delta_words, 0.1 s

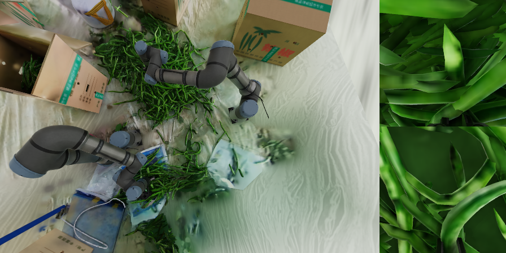R -294 1086 541, 0 100 0, 96 0 28, 15. L -320 1108 -309, -1 100 1, -96 0 -28, 16. Camera 1154, 0 100 8, 100 0 0

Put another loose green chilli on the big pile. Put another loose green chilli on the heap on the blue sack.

R right 1 up 15 tipaway 0 open 24 L right 1 up 23 tipaway 0 open 24
